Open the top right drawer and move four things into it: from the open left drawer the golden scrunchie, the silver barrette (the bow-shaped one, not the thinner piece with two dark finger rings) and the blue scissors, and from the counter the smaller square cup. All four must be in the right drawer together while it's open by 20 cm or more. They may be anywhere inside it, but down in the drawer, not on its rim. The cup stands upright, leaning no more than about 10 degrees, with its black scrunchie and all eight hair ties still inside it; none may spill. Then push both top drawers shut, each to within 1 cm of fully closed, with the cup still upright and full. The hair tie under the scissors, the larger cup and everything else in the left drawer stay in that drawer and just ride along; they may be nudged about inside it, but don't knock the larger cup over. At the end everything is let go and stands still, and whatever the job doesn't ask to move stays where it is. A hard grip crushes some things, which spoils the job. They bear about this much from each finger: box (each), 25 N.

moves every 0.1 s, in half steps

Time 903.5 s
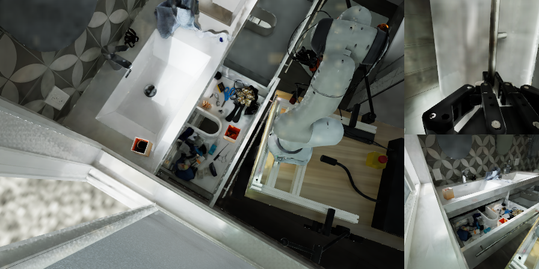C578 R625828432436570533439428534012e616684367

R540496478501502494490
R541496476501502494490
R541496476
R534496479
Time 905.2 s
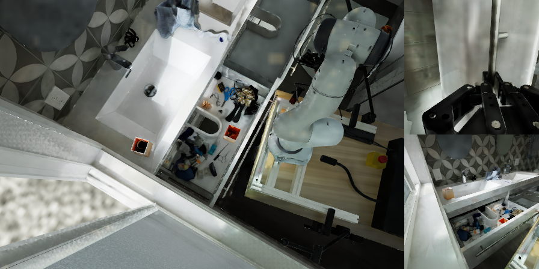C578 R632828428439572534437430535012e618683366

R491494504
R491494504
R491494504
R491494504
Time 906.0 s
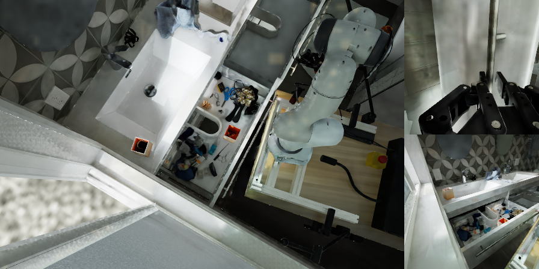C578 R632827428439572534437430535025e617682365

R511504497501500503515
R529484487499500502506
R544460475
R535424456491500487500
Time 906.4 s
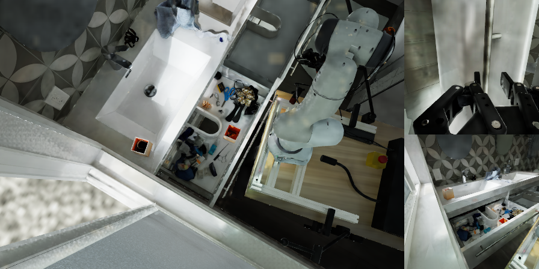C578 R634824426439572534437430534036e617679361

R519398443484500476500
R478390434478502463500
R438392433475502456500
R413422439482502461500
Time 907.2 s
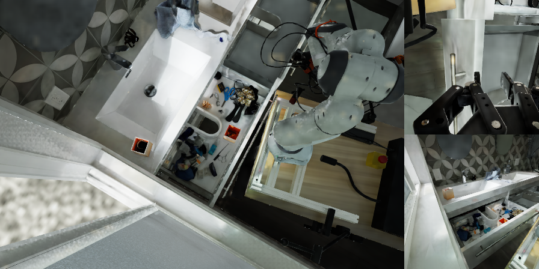C578 R616805410463590523421456542036e607660325

R453504480496504481500
R441506482495504478500
R454506490496502483500
R448506489496502483500
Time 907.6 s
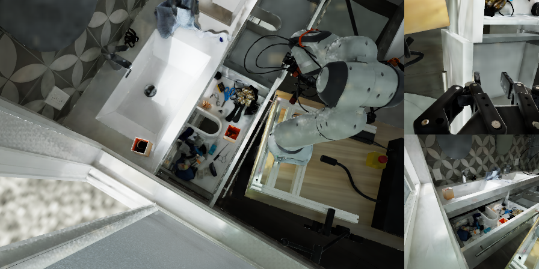C578 R606806406470593521418464543036e606659319

R445506489497502482500
R436508486497500479500
R449506494498500485500
R443508493497498486500
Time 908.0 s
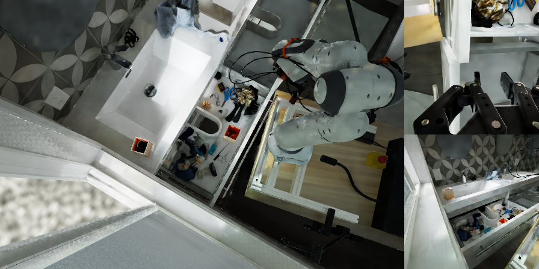C578 R596807402478595520414471543036e603659317

R440510493497496486500
R428512490496492483500
R444512496497494486500
R438514494496492488500
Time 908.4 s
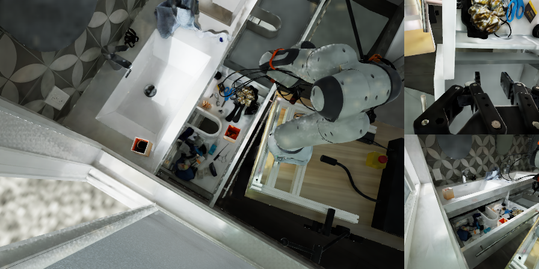C578 R586808398483597517411478539036e601659315

R433518494496490488500
R421522491494486487500
R438520497495490490500
R437526496495486490500
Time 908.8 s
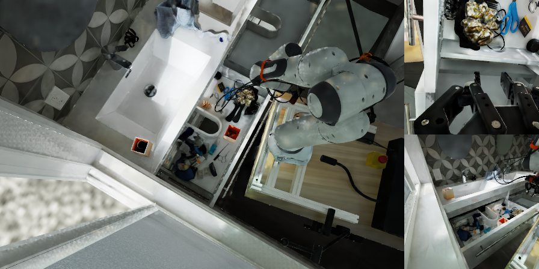C578 R575809395487598515407483533036e598659315

R434532496493484489500
R422538493491480487500
R436536500491484492500
R432538503491482492500
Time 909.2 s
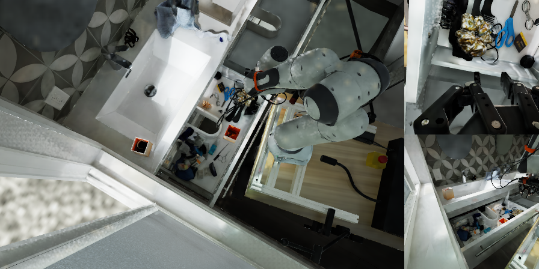C578 R566811390491599513403489523036e595659316

R423540506490480494500
R408542504489476491500
R424538509490484494500
R420542507488482493500
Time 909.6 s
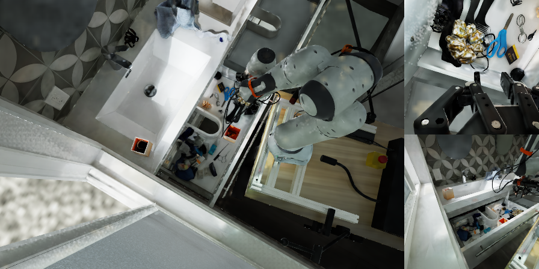C578 R557814388494599511401493511036e592660320

R415546504486480492500
R403552496485476490500
R418546499485484493500
R420558500488486493500
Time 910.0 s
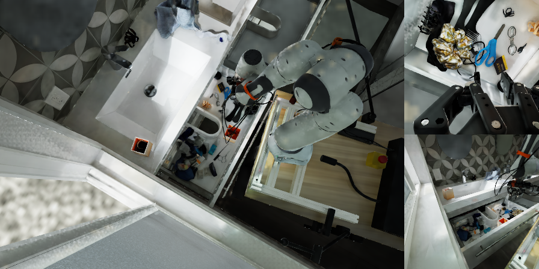C578 R547817385497600508400497499036e588661327

R420568500491484492500
R417580497492482490500
R434572504493488493500
R443584509497492493500
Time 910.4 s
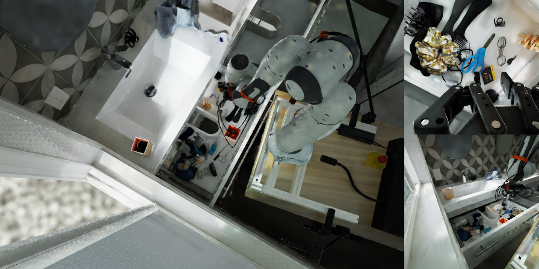C578 R537823381499600506400500490036e583665334

R451592514500496496500
R455596515502496497500
R461596513503496495500
R472580518
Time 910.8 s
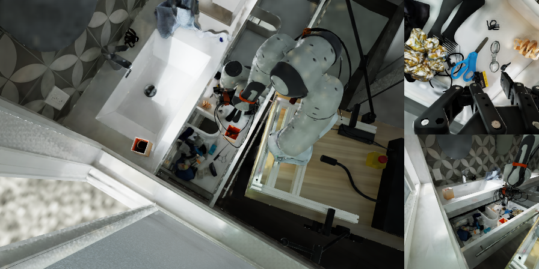C578 R532831379499600508401500487036e575670340

R479572522503500495500
R486566527
R489562529505500496500
R493560526505500496500
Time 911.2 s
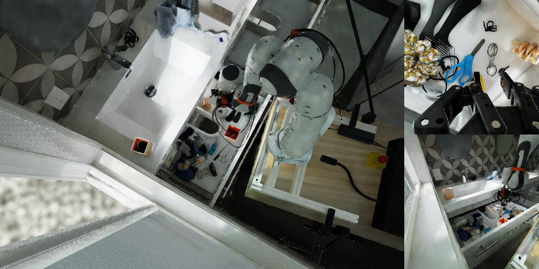C578 R530836379498600509401499487036e568673342

R493560526504500493500
R494558525504500493500
R493556526504500493500
R495556527504500493500
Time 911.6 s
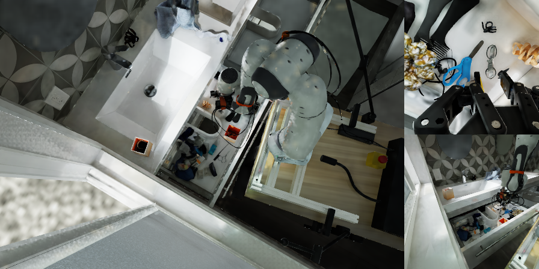C578 R529839379498599511401499487036e563676341

R499550528503500495500
R501544529503500495500
R503540530503500495500
R503536530501500494500
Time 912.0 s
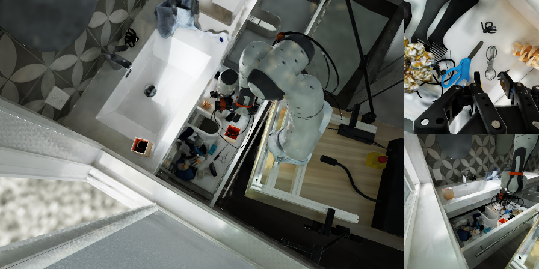C578 R528841379498599511401499487036e560678341

R502534527501500494500
R502534527501500494500
R504532524501500494500
R506530518501500494500
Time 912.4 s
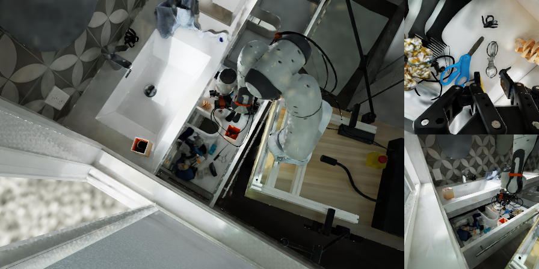C578 R528843382499599512401500487036e558680343

R505522508
R503512499
R500504496
R500496496
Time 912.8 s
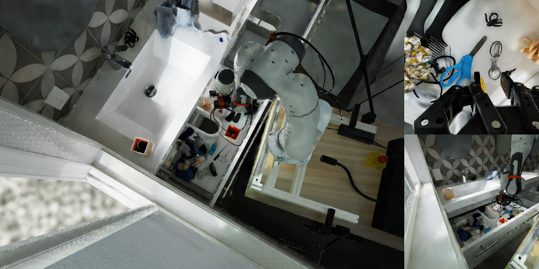C578 R528846382500599512401502487036e556682344

R501492498
R503492499
R503492499
R503492499
R502492497
R502492497
R502494497
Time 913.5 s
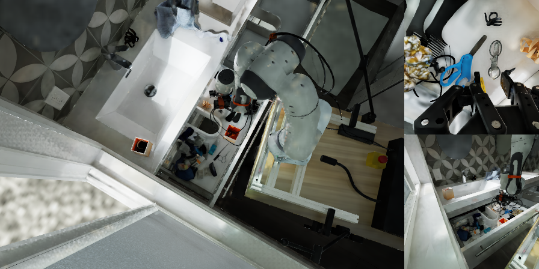C578 R528846383500599513401502487036e556682343

R503494495
R505496496
R506498494
R505500496
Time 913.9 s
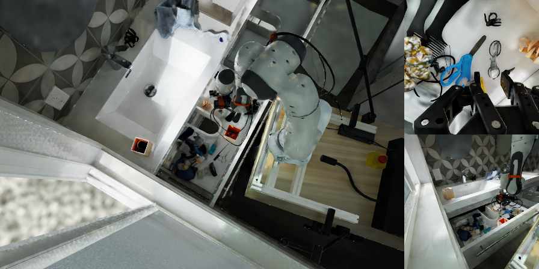C578 R528845382500599513401502487036e556681343

hold
hold
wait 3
R485522505
R472540506500502500500
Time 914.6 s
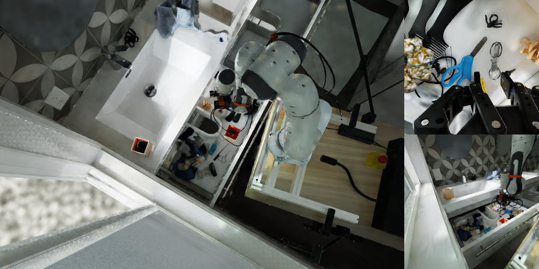C578 R529845382500599512401502487036e556682343

R468548506
R470562507
R475568506
R481568504
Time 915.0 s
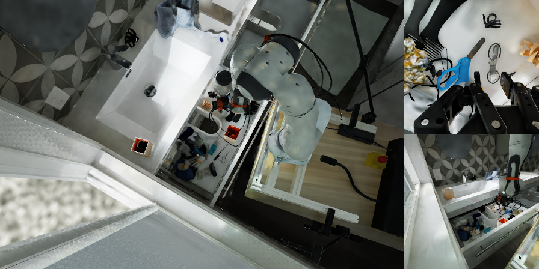C578 R527850382502599512401503487036e552685344

R481562504
R482556506
R481550507
R481544507
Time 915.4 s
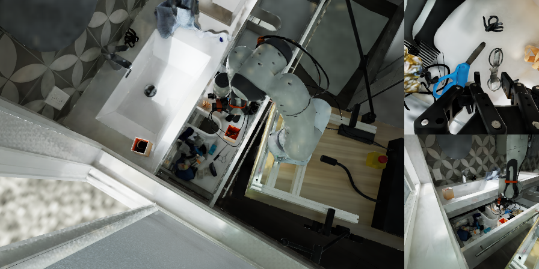C578 R527855382502599512401504487036e549690345

R483542508
R484542507
R484542507
R485536505
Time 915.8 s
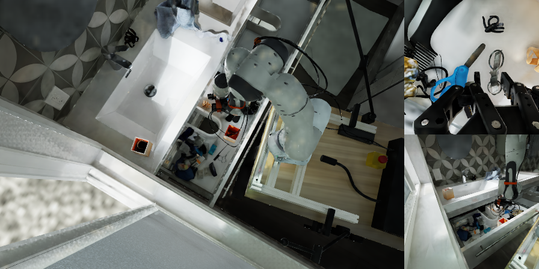C578 R527857382502599512401504487036e547692346

R485532505
R487526506
R486524508
R486522508
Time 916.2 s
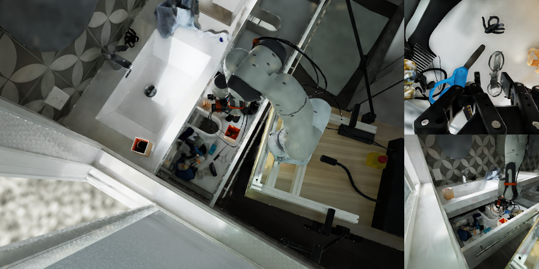C578 R526858382502599512401503487036e546693346

R487522506
R490520505
R493516503
R496510502
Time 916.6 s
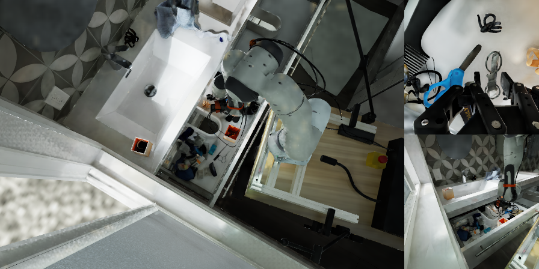C578 R525861383501599512401502488036e544696347

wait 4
R501496498
R501496498
R501496498
R501496498
R501496498
R501496498
R501496498
R501496498
R501496498
R501496498
R501496498
R501496498
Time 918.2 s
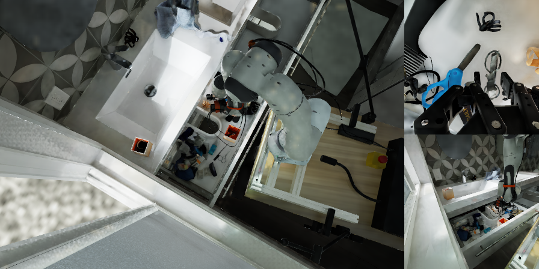C578 R524861383500599513401502488036e544697347

R502498497500502500464
R502498497498502499464
R504498498498500499468
R505500496498500499477
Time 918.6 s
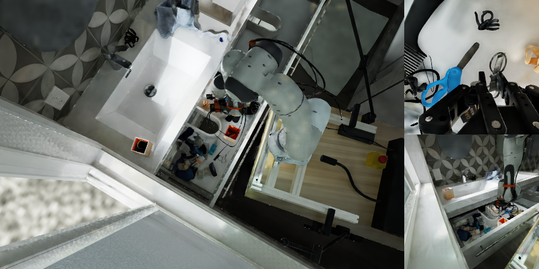C578 R524861383500599513401502488022e544696347

R505502496498500499477
R505502496498500499478
R504502498
R504502498
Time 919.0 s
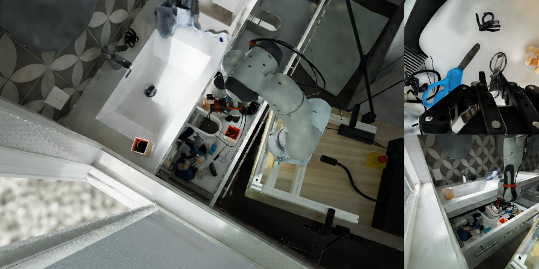C578 R525861383500599512401502489022e544696347

hold
hold
R513472494
R525440487
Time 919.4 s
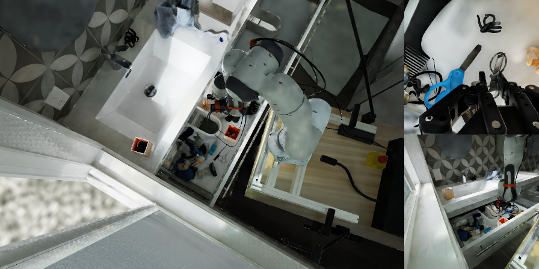C578 R526860382501599512401502489022e546694347

R538398481
R546362479
R559342492502502501490
R569334503501504503490
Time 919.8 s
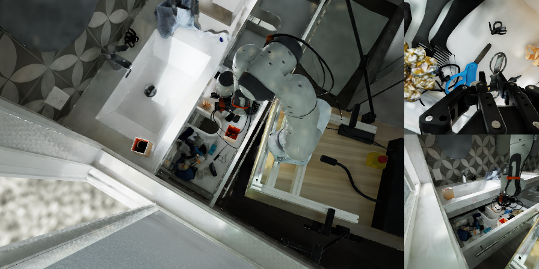C578 R532845380503599511400504491022e557681342

R568360526500508504490
R566388546500512504490
R559414560500514504490
R539446548500510504490
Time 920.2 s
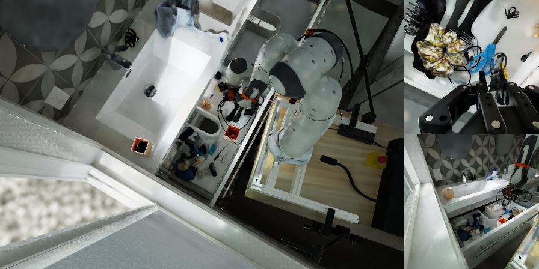C578 R543829386503599510400503498022e576669339

R528466553500510504490
R525480563500512504490
R528486579498516503490
R518490573500512504490
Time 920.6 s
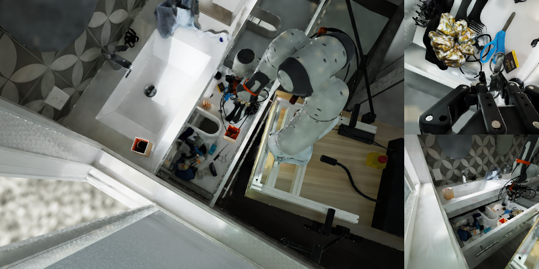C578 R549826393502600508400502506022e582667339

R516492583501514503490
R516496588501514503490
R520500600498516503490
R511506585498512503490
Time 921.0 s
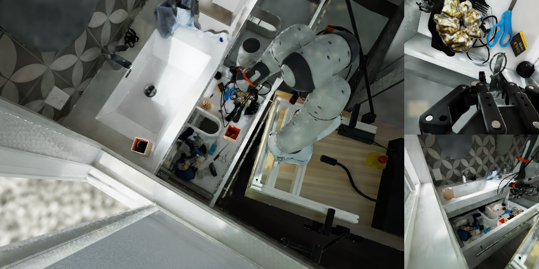C578 R554824403502600507401501514022e585667342

R514510591498514503490
R514514594499516502490
R518514603498518503490
R511514587499512502490
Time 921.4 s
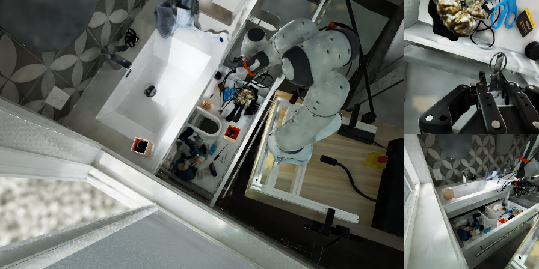C578 R559824413502600505403501523022e586669346

R514514594499514502490
R517514598498514503490
R522514608498518503490
R515514592499514502490
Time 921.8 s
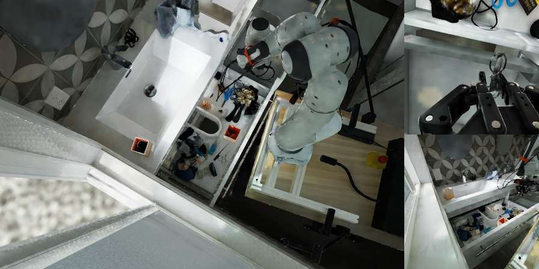C578 R563824424502600503405500531022e587671351

R516516595499514502490
R520518597497514501490
R525516607496518502490
R521516595499514502490
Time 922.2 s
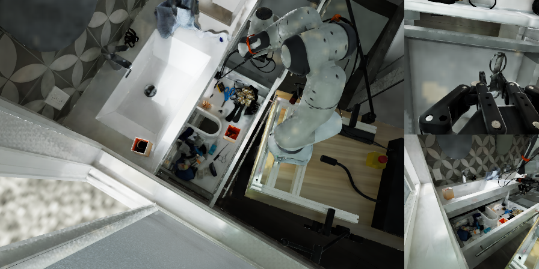C578 R567824434501600501408501539022e588674356

R522530596499514502490
R522544596499514502490
R525556603499516502490
R519578587500512500490
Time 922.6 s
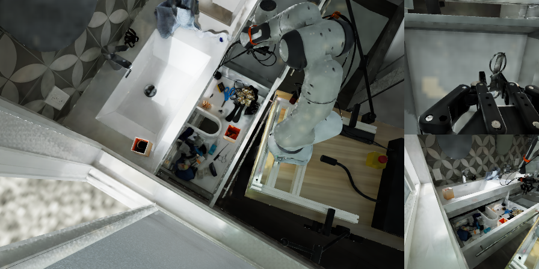C578 R572827444500600500411500546022e589680362

R511600568500508500490
R501616550
R497594543
R494596539
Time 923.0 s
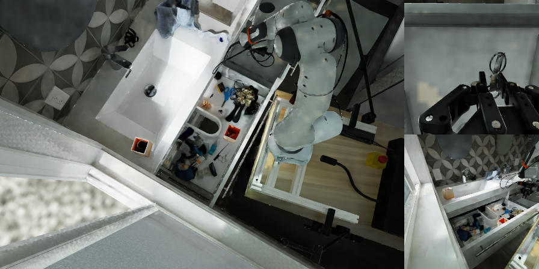C578 R573839447500600497413502548022e588688371

R492592535507500500490
R492590532507500500490
R491586530507500500490
R490566531507500500490
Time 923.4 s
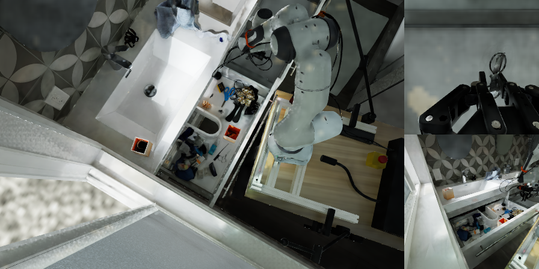C578 R573849446500600496413502549022e587695376

R490558531507500500490
R490550531507498500490
R490548531507498500490
R489546529507498500490
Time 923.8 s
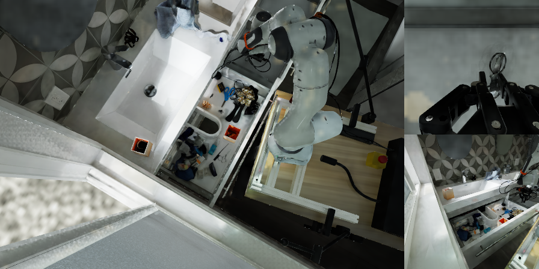C578 R573854447500600496413502549022e586699378

R492544528507498500490
R492542528507498500490
R492540528507498500490
R492540528509498501490
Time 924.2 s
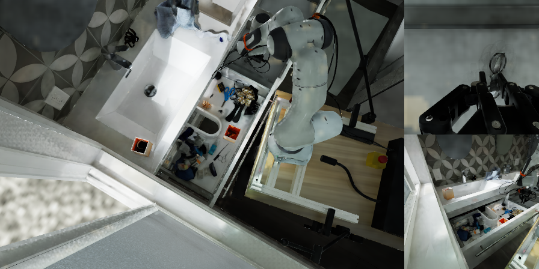C578 R573857447500600496413502549021e586701379

R493536526509498501490
R493530526507498500490
R493526526507498500490
R495522527507498500490
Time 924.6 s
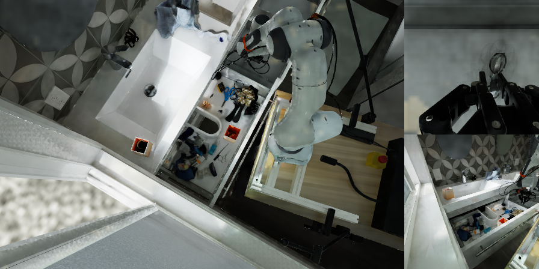C578 R573859447500600496413502549021e586703380

R495520527507498500490
R496520526507498500490
R496518521506498499490
R498514515
